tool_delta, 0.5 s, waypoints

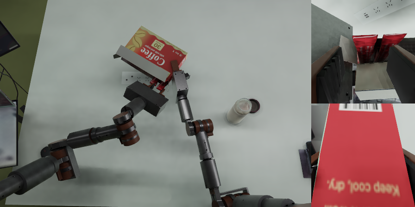R 76 1010 562, -19 -1 98, 1 100 2, 42. L 4 982 441, 40 66 64, -84 -2 55, 39. Camera 1191, 0 93 36, 100 0 0

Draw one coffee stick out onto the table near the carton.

R500500500500500500498 L503500528500500500501
